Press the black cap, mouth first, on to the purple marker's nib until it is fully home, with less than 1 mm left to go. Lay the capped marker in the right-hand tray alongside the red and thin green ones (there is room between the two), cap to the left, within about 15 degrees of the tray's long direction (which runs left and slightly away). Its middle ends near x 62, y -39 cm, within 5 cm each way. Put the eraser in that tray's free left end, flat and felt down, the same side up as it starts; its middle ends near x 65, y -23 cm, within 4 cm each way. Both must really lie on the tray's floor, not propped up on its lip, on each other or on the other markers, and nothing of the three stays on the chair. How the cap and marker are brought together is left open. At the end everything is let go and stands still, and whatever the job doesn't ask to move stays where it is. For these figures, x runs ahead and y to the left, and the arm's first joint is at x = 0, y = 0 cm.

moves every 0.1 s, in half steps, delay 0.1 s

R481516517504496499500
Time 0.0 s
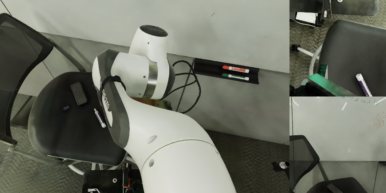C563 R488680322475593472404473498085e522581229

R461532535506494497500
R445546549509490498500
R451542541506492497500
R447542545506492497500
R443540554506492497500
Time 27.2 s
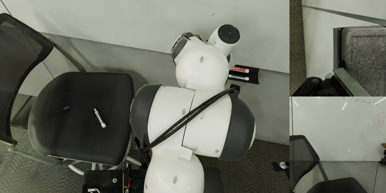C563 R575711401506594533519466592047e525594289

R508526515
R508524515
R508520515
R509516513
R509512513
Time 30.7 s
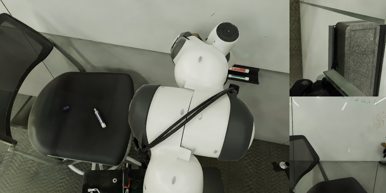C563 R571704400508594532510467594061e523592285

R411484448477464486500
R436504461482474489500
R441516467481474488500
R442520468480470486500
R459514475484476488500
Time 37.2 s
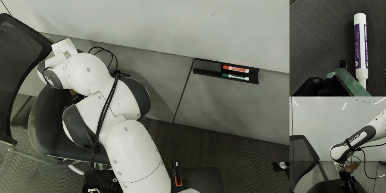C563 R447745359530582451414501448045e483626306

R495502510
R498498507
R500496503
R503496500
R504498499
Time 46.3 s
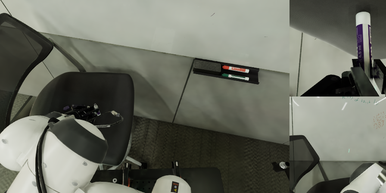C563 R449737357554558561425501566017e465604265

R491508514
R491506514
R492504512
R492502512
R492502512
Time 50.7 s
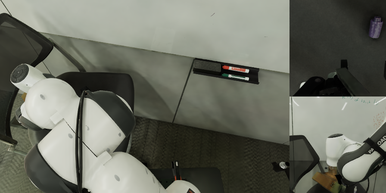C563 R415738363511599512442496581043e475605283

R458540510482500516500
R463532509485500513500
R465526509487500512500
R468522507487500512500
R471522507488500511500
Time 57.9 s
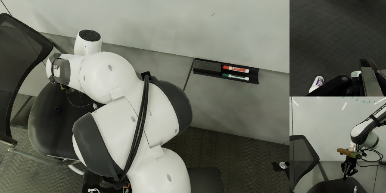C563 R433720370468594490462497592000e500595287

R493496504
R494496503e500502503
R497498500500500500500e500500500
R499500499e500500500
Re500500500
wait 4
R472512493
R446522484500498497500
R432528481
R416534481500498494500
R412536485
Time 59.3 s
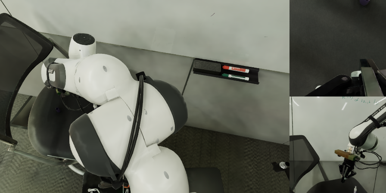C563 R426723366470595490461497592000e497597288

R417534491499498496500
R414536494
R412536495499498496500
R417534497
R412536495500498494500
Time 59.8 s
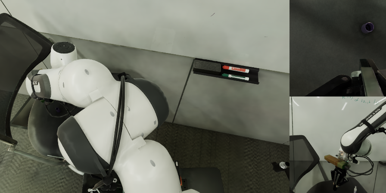C563 R411729361473596489460499592000e490602290

R411538494
R417534497500498494500
R421544498
R422554500500498494500
R444546507
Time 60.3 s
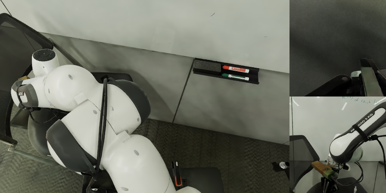C563 R396736357475596489459500591000e482608293

R463552512
R476554516
R490556519
R496556520
R503542521
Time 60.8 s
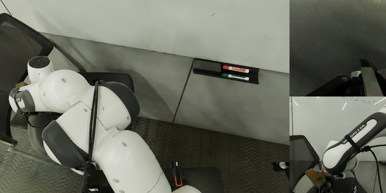C563 R393745357476596488459501591000e477615295

R510526523
R517512525
R520502525
R523500525
R527498524503494500500
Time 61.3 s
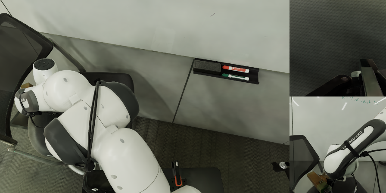C563 R395749359477597489461501592000e477617297

R530496521508492491519
R532494517511492482519
R528490513510494478517
R518486505507496483507
R515480502505498482523
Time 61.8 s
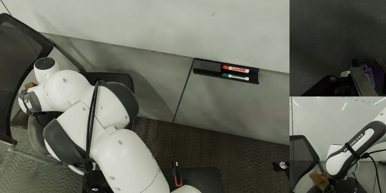C563 R400750363484598494459499591019e476617296

R521478505507498478523
R525478507507500475523
R525476507509500474516
R521478505506500476507
R515480502504500483500
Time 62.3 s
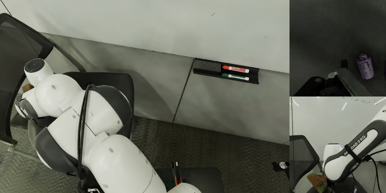C563 R403749364496600500458499591042e472617293

R511482501501500489500
R510484502499500493500
R510486502497500494500
R510486502497500494500
R506486500
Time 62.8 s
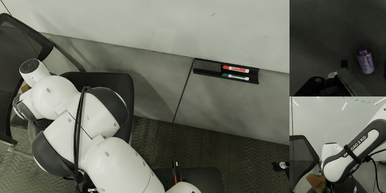C563 R404748365499600500459500591042e471616291

R503490497
R500494497
hold
hold
hold
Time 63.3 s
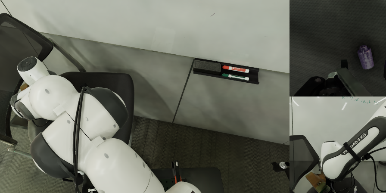C563 R404746364500600500458500591042e471616291

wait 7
R500506500500488500500
R499510501500478500500
R496516501500468500500
R493524501499462501500
R490532501497462503500
R488534505498464504500
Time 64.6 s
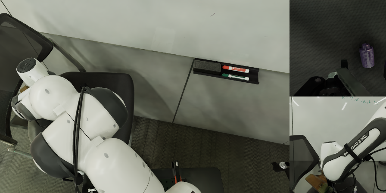C563 R405748364502600500446501584042e471617291

R487532509498470504500
R484528512500476506500
R479528513501480507500
R479528513501482507500
R479526513501484507500
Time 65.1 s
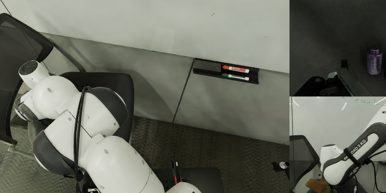C563 R405752364503600500436502577042e471619293

R479526513501488507500
R479522513501490507500
R481518512501492507500
R481514512501492507500
R481512512501492507500
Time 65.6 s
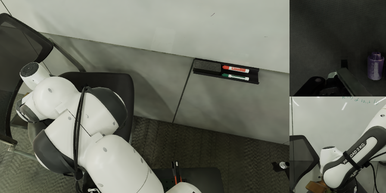C563 R405754364503600500435502576042e470620294

R481510512501494507500
R482510510501494507500
R487510509500494506500
R493508507
R496504504
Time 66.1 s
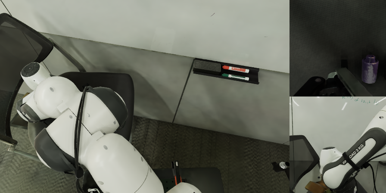C563 R403755365501600500432500574042e470621294

R496500501
R496498498
R497498497
hold
hold
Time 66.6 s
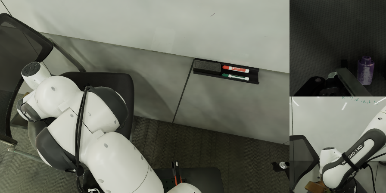C563 R403755366500600500432500573042e470622295

hold
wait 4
R503500497500502500460
R503498497500502500460
R503500497500502500460
R503500497500502500470
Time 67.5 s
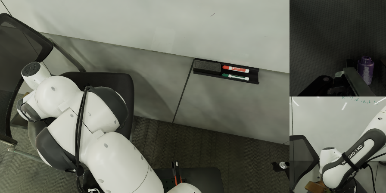C563 R402755366500600500432500573020e470622295

R504500496499502499480
R504500496499502499483
R504500496499500499483
R504500496499500499483
R504500496
R504500496
R504500496
R504500496
R504500496
R504500496
R504500496
R504500496
R503500497
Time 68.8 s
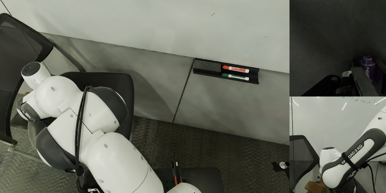C563 R403755366500600500432500574017e470622295

hold
hold
R504474499
R504446499
R523414501498506510490
R535386506496512520490
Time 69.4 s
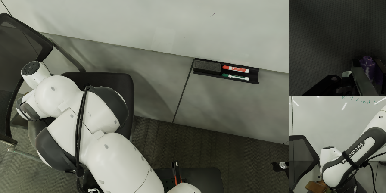C563 R404752364501600498433502574017e473618294

R559370506491518529490
R578366506490520536490
R588370502488520538490
R594376499489520539490
R589396498490518536490
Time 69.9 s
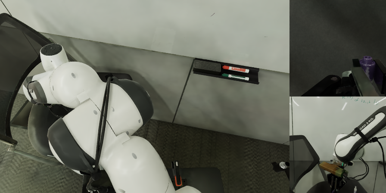C563 R418732366481598490445498584017e487604291

R585414496491518532490
R570432497493514525490
R569448500494512524490
R572458503494512524490
R568468507495510521490
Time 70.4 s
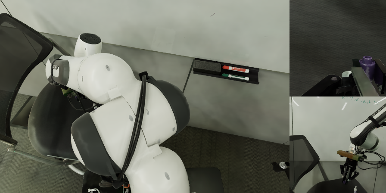C563 R434722364464592484456498590017e501595287

R573476510495510521490
R570482512495510518490
R566486514496508517490
R545486514499506511490
R537486515502504509490
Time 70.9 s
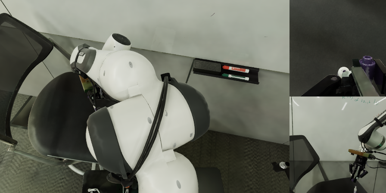C563 R447721364453586480463501593017e507593286

R530486516502504509490
R530486516502504509490
R532486517503504506490
R530488519503502506490
R527486519504502504490
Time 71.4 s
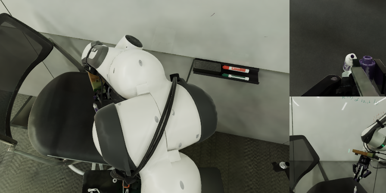C563 R452722363449583479465502594017e510593286

R524488518504502504490
R524488518504502504490
R526488520504502504490
R520488520
R516488521505502503490
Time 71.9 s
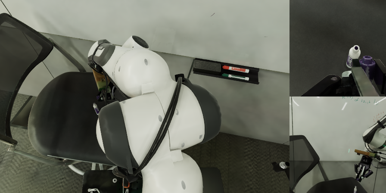C563 R455722363446582478466503594017e511593287

R512488519506500500490
R509488519506500500490
R509488519506500500490
R510488520507500499490
R509490519506500500490
R505492517
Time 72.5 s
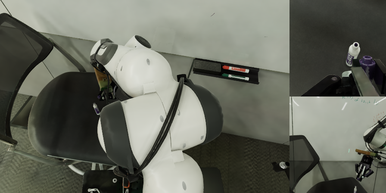C563 R457720364446581479466502594017e512593286

R501496513
R498500510
R497504505
R497504503
R497506503
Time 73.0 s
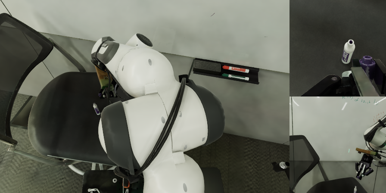C563 R457719365445581480466500594017e512592286

R500506503
R500506503
R501506504
R501506504
R501506501
R500506503
hold
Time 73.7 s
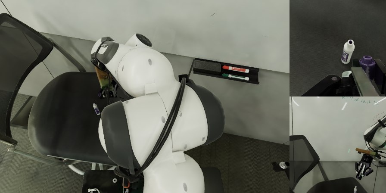C563 R457720366446582480466500594017e512593286

hold
hold
hold
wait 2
R488494489496500514490
R476492482491500529490
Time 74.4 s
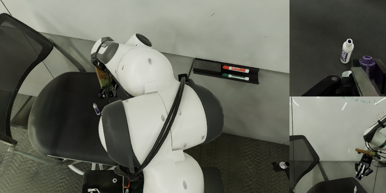C563 R457720366446582480466500594017e513593288

R467488476485500543490
R466488474484500552490
R467488478484500554490
R466488483486498556490
R467488487484498557490
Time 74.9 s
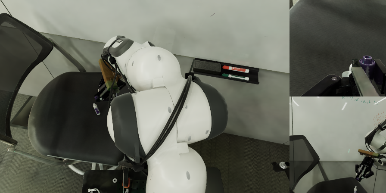C563 R452719361426562473466500594017e517597293

R468488491484500557490
R472490496484500557490
R476492497484500557490
R480494502484500557490
R483496505484502557490
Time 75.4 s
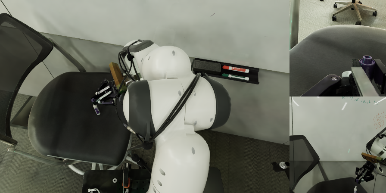C563 R448719358411532467465499594017e523607303

R487498509484502557490
R491498511484502557490
R492500512491502543490
R494500514496502528490
R492498512498502515490
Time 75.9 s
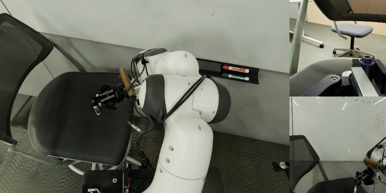C563 R448721357406504466466498594017e529620312

R491492511500502508490
R491488508501502507490
R491490505500502506490
R493490504
R494492503
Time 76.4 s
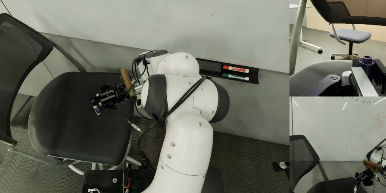C563 R447721359406503466466497594017e530623314

R494492503
R494492503
R496492501
R497496500
hold
hold
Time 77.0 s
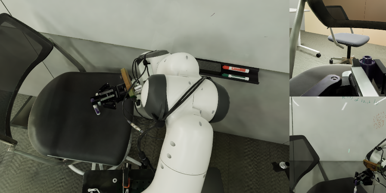C563 R447720359406500467467497594017e530623314

hold
hold
hold
hold
hold
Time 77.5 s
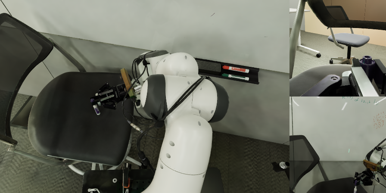C563 R447721359406500467467497594017e530623314

hold
R500502500
R500504500
R500508500
R500510500
R500510500
R500512500
R499510501
